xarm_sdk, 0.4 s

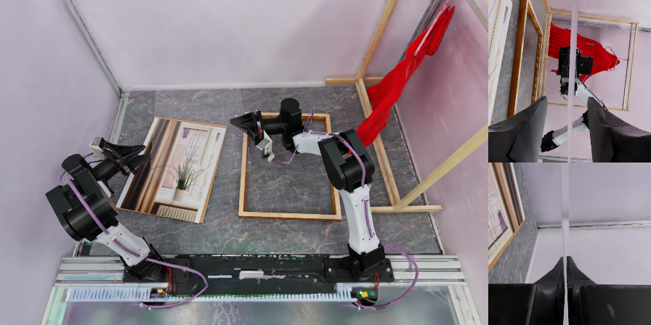R 438 69 168, -15 99 0, 6 1 100, 2. L 333 357 164, 76 -65 -4, 8 4 100, 43. Camera -163 10 952, 50 3 -87, 0 -100 -3
right.set_servo_cartesian([438.2, 68.8, 167.8, 89.8, -3.4, -171.4])
right.set_gripper_position(22)
left.set_servo_cartesian([332.6, 356.5, 164.4, 92.2, 4.6, 49.7])
left.set_gripper_position(415)

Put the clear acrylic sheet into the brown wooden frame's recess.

right.set_servo_cartesian([438.4, 68.8, 167.9, 89.8, -3.4, -171.4])
right.set_gripper_position(0)
left.set_servo_cartesian([346.4, 300.5, 173.7, 92.2, 2.8, 48.2])
left.set_gripper_position(250)
